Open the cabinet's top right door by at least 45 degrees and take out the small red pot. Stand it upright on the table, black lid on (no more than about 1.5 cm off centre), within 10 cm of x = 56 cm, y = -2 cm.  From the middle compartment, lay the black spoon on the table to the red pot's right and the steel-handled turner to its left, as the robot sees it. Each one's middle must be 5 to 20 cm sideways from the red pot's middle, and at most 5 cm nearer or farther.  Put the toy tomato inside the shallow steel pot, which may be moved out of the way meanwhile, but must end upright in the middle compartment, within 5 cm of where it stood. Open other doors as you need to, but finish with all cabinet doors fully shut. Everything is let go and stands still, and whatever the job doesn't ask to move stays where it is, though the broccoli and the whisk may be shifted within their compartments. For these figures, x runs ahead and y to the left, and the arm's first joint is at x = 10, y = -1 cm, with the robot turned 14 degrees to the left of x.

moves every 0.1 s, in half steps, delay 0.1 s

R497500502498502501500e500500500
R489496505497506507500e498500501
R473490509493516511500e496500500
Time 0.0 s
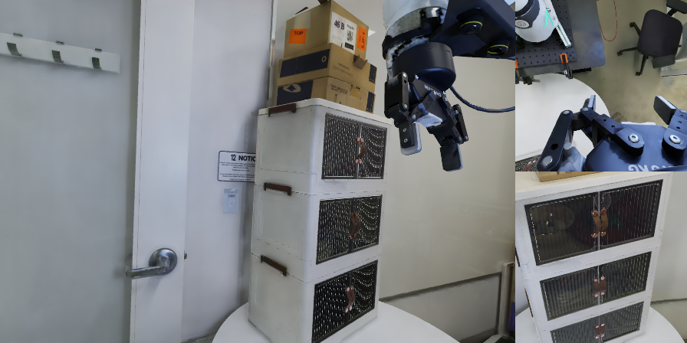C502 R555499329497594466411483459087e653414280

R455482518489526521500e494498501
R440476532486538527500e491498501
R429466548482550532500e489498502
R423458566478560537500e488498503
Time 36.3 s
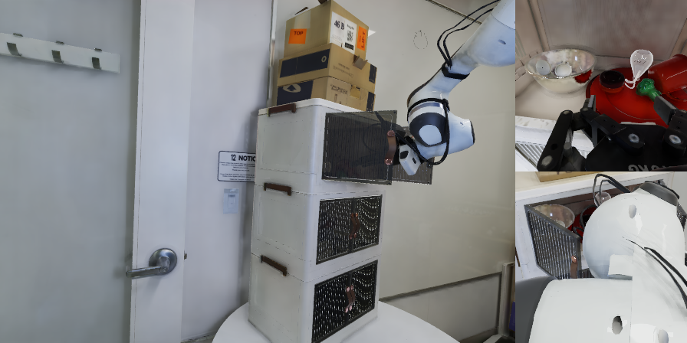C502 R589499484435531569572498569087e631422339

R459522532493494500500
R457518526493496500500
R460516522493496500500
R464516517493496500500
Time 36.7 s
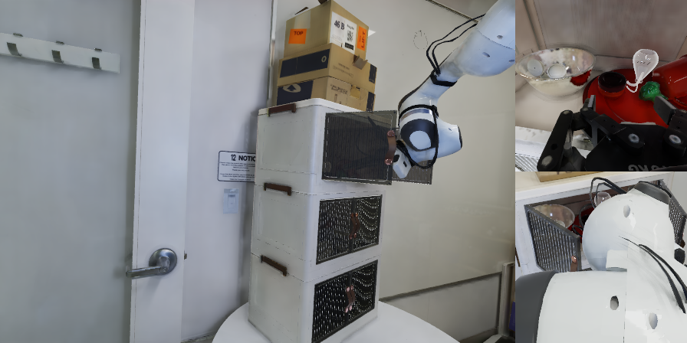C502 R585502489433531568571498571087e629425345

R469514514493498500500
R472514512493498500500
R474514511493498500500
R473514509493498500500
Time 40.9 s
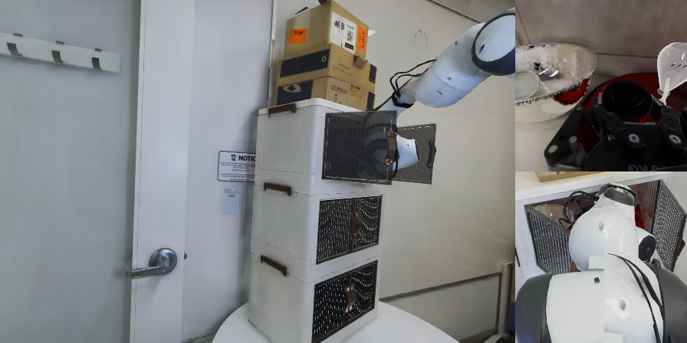C502 R566512506431533565568500573066e620443361

R500500500500500500490
R499500498500500500490
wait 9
R507494496
R511488491
R518480484
R524474478
R535466465
R542462453
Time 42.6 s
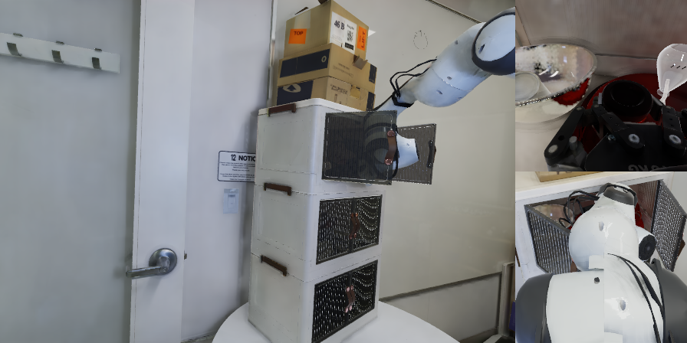C502 R567512506431533565568500573065e621442361

R550452439
R555446429
R560440419
R564438409
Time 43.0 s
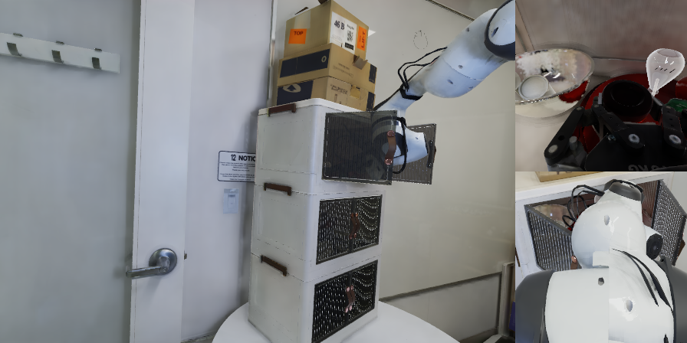C502 R572507502432533566570501571065e623436356

R551452419501494502490
R552458412501494502490
R552464405503494501490
R552466405502492499490
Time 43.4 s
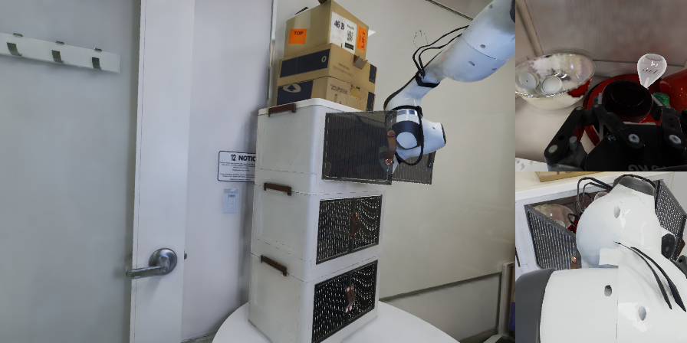C502 R580501494433533566570501571065e627428348

R554468397503492501490
R554472389503494501490
R555476382504494500490
R541480402504494500490
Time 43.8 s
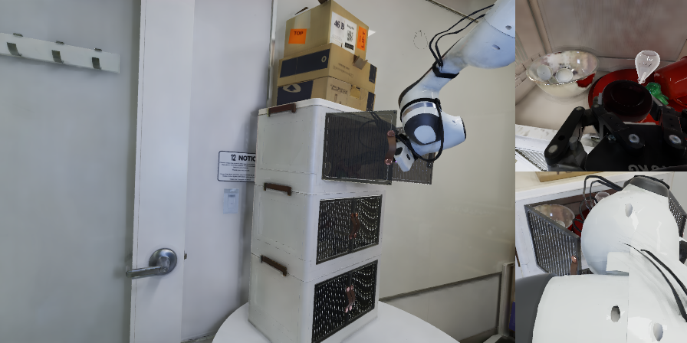C502 R587498484433534566570502571065e630422340

R537488400505494501490
R538496397505494501490
R542502392505494501490
R540520396507496503490
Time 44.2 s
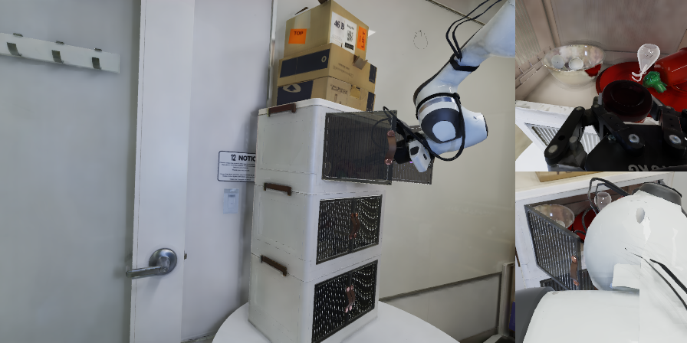C502 R592499473432535565569501572065e633418332

R535534404507496503490
R528546412508498505490
R521556424508498505490
R516562434508498505490
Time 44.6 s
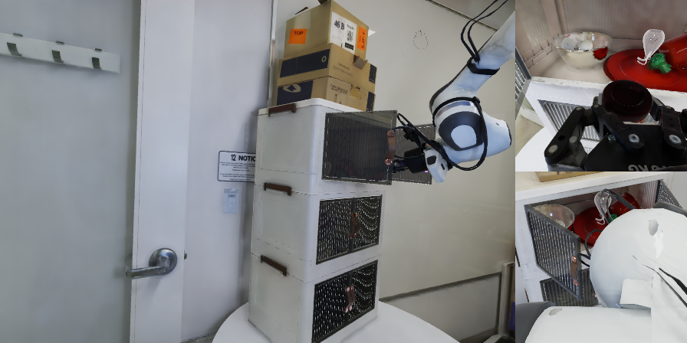C502 R596507462432536564569502573065e635416327

R512566443507498503490
R510544459507498503490
R506550471508498502490
R501558478508498502490
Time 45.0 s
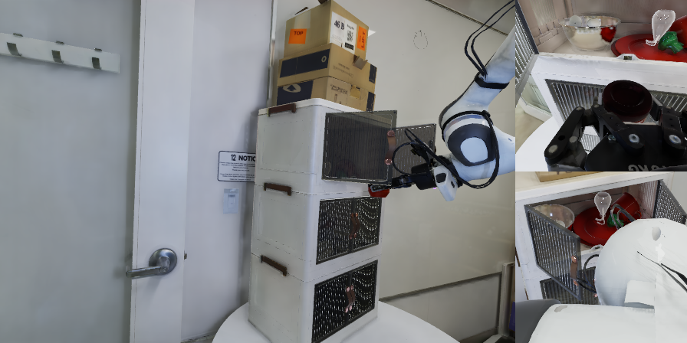C502 R597518455431537563568502573065e635416328

R497572480508498502490
R500560484507498503490
R497564488507498503490
R496566490508500502490
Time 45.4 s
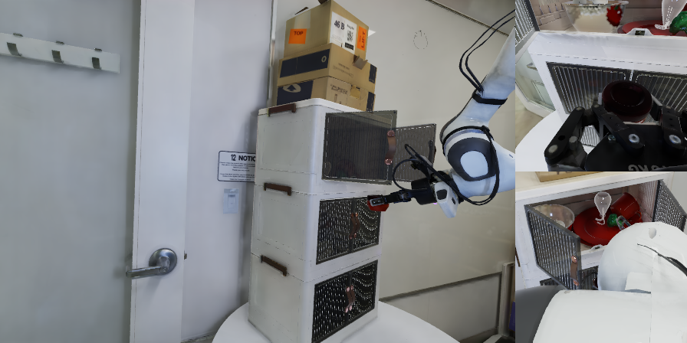C502 R595529452430537562567502574065e634418333

R495574491508500502490
R498558492508500502490
R495562491508500502490
R492564495508500502490
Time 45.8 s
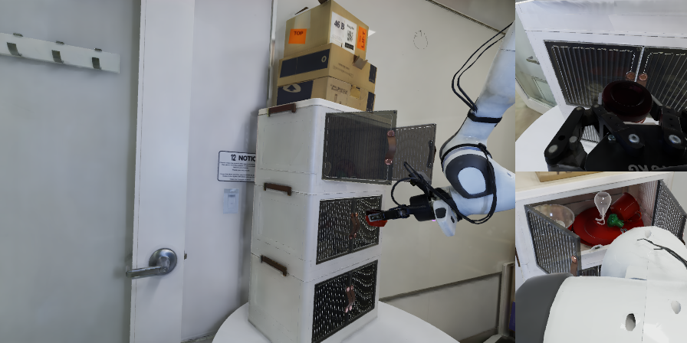C502 R594541449430537561566503575065e633422341

R490572495507500500490
R492558498507500500490
R489562502507500500490
R486566504507500500490
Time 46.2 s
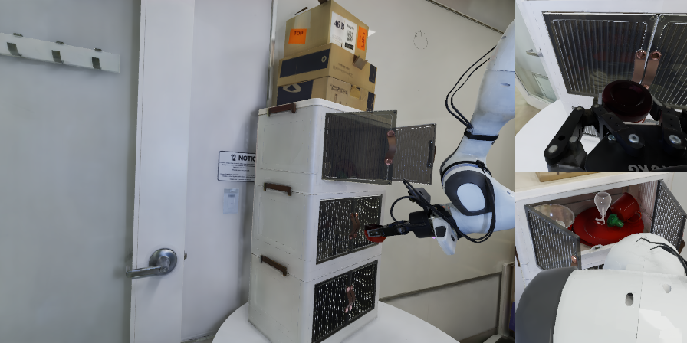C502 R593553447429537560566503575065e632427347

R484576505509498499490
R487560506509500499490
R487566506507500500490
R487568506507500500490
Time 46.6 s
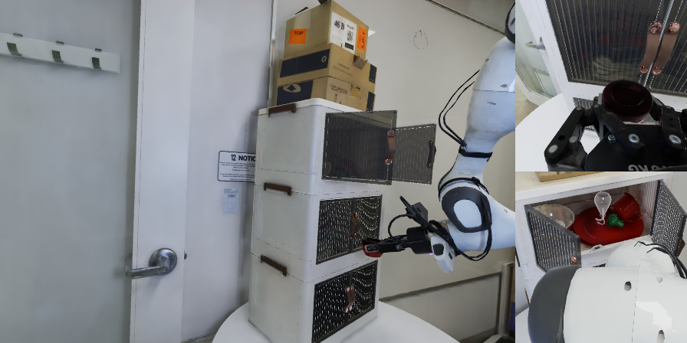C502 R591564445429538559565503576065e630433354

R484578505507500500490
R488562507509500499490
R488566507509500499490
R488570507509498499490
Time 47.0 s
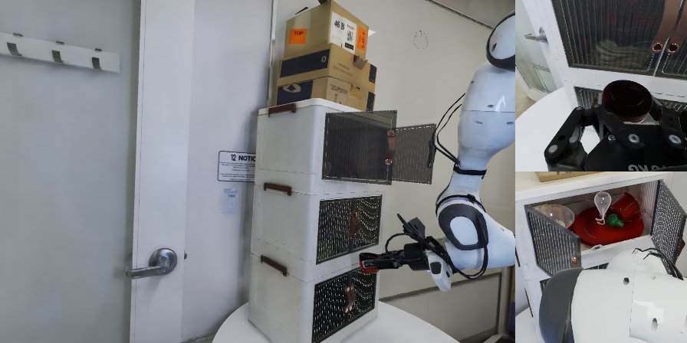C502 R589576443428538558564503577065e629440361

R487578506509498499490
R489562509507498500490
R493568511507496500490
R495572515509494499490
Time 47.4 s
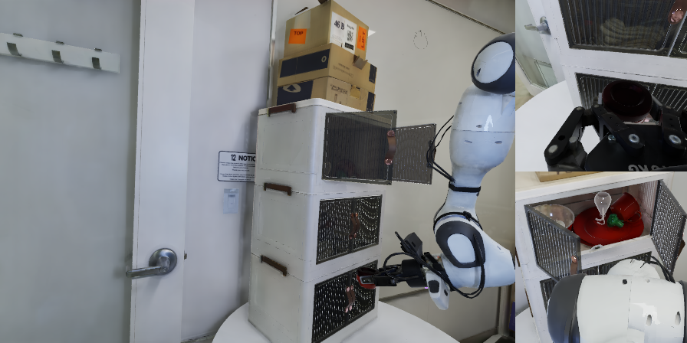C502 R587587442427539557563503578065e627449367

R497582514509490499490
R498564513509490499490
R504570514508484502490
R510572517508480502490
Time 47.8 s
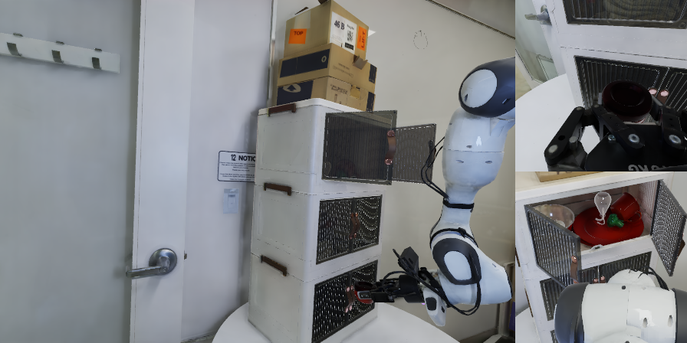C502 R585599442425539554560503580065e627459373

R517582520508476502490
R517566520507482503490
R519570516505480504490
R520574514506476506490
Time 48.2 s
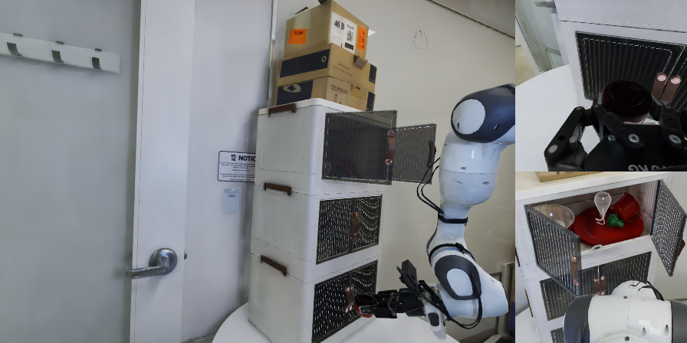C502 R587610443421539547551501586065e627471377

R524580513504470507490
R534584502504470507490
R540586489504470507490
R541580482504472507490
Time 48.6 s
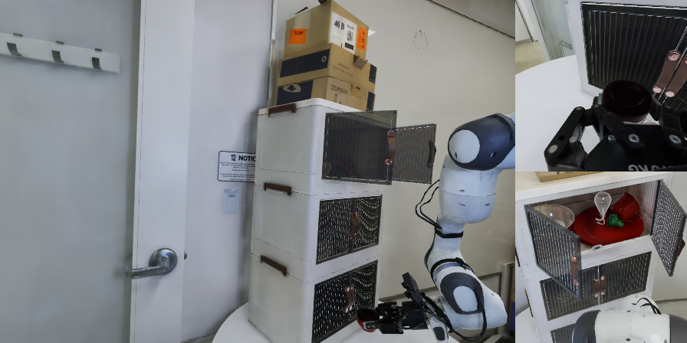C502 R590622442415538535539501592065e629484380

R545570470502472508490
R546560460501474506490
R549554454501474506490
R538534467501482506490
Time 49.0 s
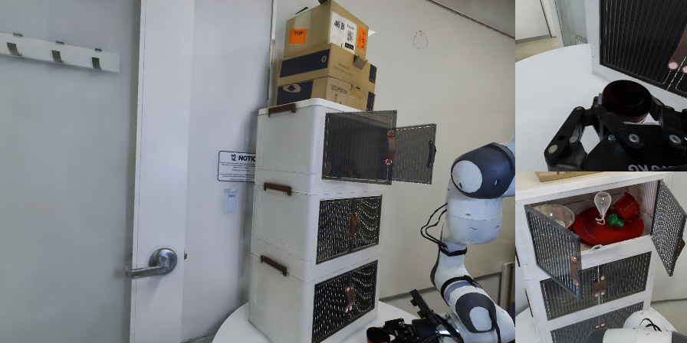C502 R596634436410538524526501597065e633497380

R536534466504482507490
R533532466504482507490
R535532465504482507490
R532526469504486507490
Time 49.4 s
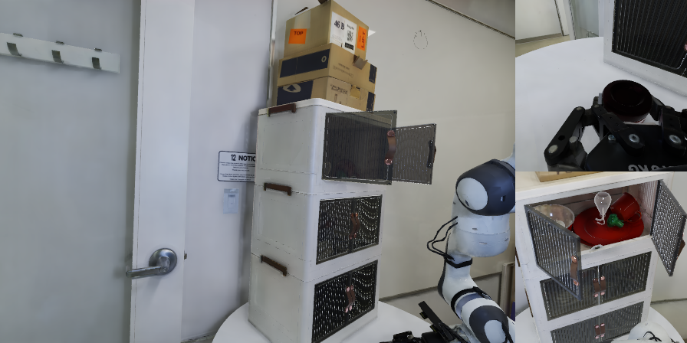C502 R601641430409537516518502598065e636505380

R524524478506490506490
R517522485506494506490
R511518491508494505490e531530493
R509514495508494505490e531526493
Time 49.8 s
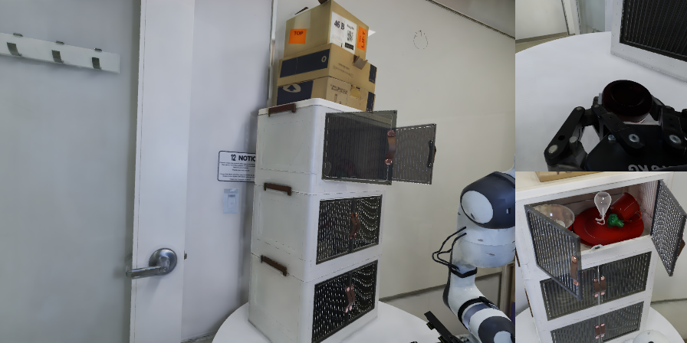C502 R604646425408537512515503599065e638510379

R507510500508496505490
R509510506508500505490
R506512506507500503490
R503514505507500503490
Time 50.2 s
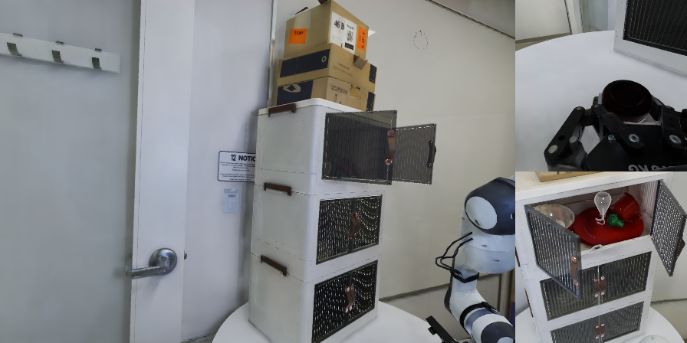C502 R605649424407536511513503599065e640514378

R503510505507498503490
R504506507507500503490
R506502506505500501490e524508497
R505502504e522506498
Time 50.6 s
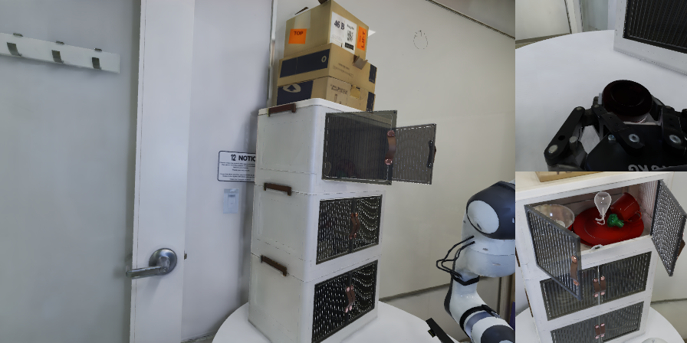C502 R605650425407536511513503599065e641515377

R507502503
R507502503
R507502503
R505502501
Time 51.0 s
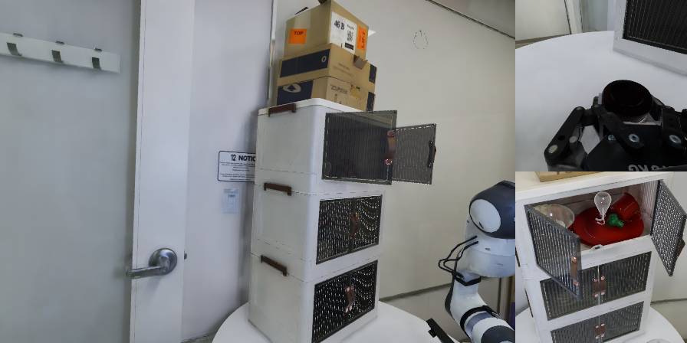C502 R605650425407535512513502599065e643516377

hold
hold
hold
hold
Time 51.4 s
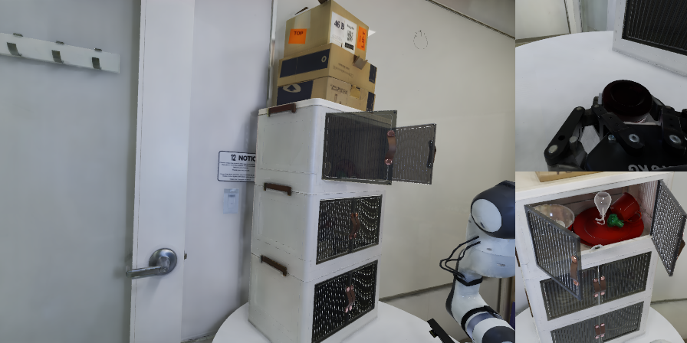C502 R605650425407535512513500599065e644516377

hold
R499502498500498500521
R499502498500498500521
R499502498500500500521
R497498499499500503512
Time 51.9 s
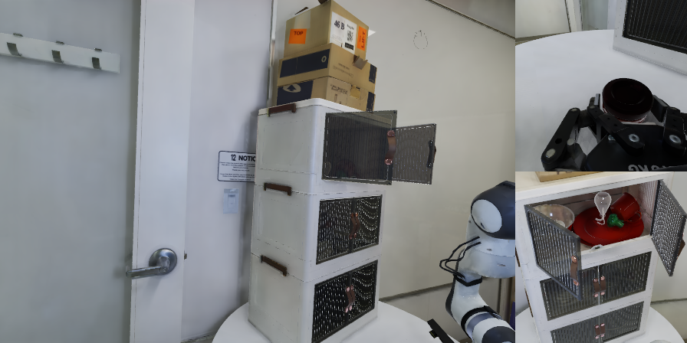C502 R606651425407536512513500599079e644516377

R497494502
R498492504
R498490504
R497492502
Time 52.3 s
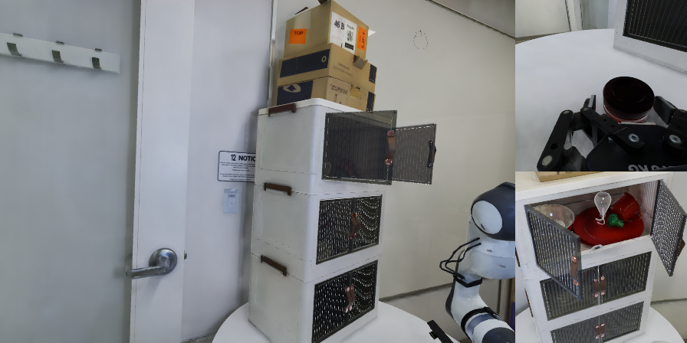C502 R606652425407536512513500599086e644517377

R497492499
R497494499
R500494500
hold
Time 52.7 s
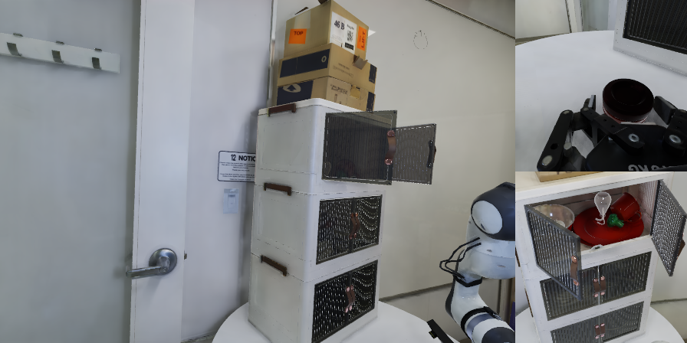C502 R605651425407535512512500599086e644516377

R501468502
R499438503
R494410509499504498500
R488390512498506497500
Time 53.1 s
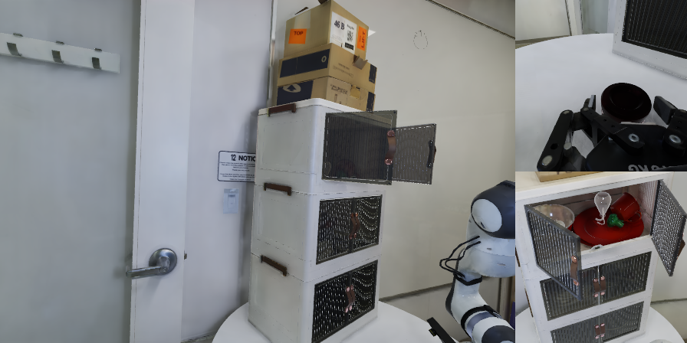C502 R605648426406533512513500599086e644514377

R462378530497518495500
R435374547496528493500
R417376556495538491500
R409378554494540490500
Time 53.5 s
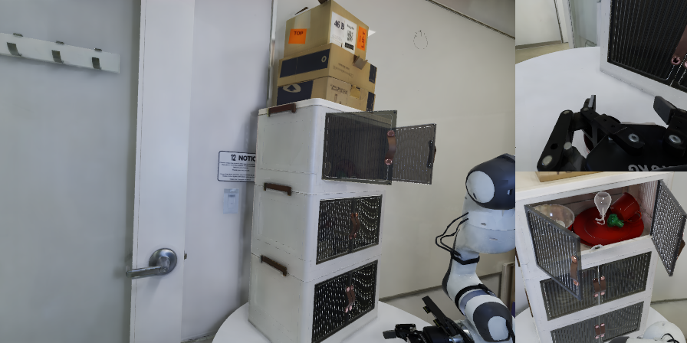C502 R600632435407531521522499598086e641500380

R418372531493540488500
R431366514491540489500
R452354487491538489500
R467344466494536490500
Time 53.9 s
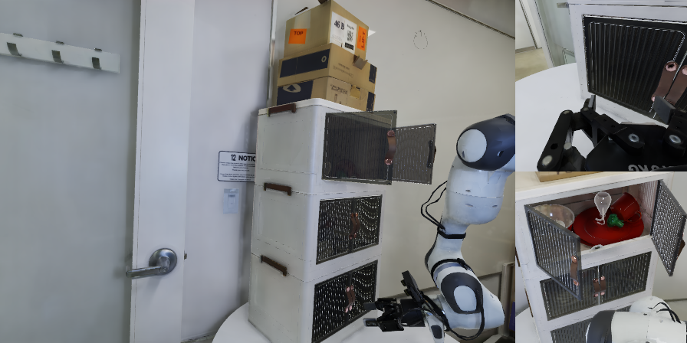C502 R586615445413532538540501592086e635481379

R481336446495532489500
R488332435495530489500
R498330428496526490500
R505374436498518489500
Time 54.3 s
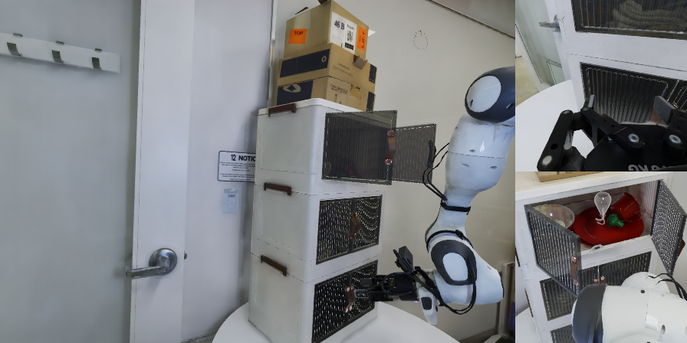C502 R581593443420533551555502584086e632459373

R510376435498516489500
R517370436498514489500
R522354433499514491500
R530338430499512494500
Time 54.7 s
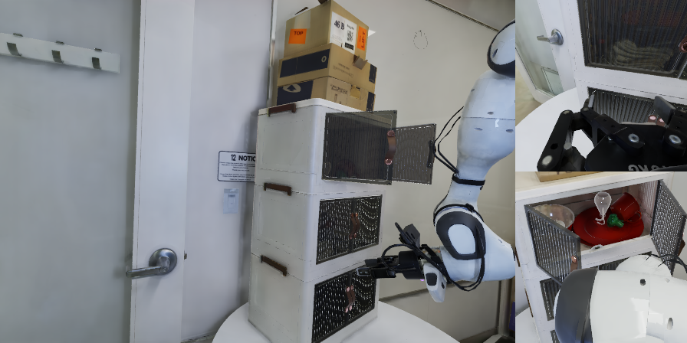C502 R581575438425534556560501580086e632441361

R527376441497508495500
R533372440497508495500
R536368436496508498500
R538352432496508498500
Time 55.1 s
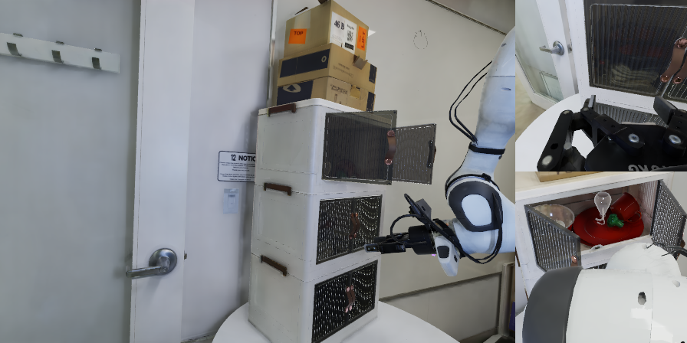C502 R584556433427534559563500578086e633426345

R542338427496506498500
R534376437496504498500
R536374436499506498500
R536370433497506499500
